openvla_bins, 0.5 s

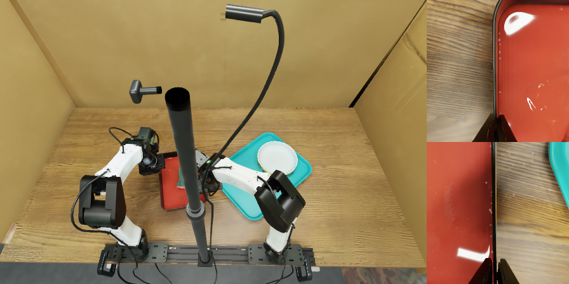R -31 192 957, -14 48 87, 97 -9 21, 3. L -232 122 1000, 13 44 89, 97 -25 -2, 2. Camera 994, -2 -57 -82

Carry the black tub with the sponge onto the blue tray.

183 120 135 127 115 110 0 177 135 124 126 115 110 0
